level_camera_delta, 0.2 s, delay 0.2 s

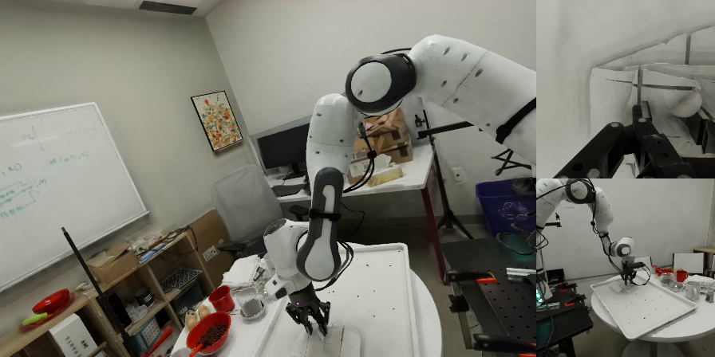R -72 604 631, 2 100 -3, 91 -3 -41, 37. Camera 653, -8 21 98, 94 34 0

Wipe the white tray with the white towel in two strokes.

R530498550503503502464
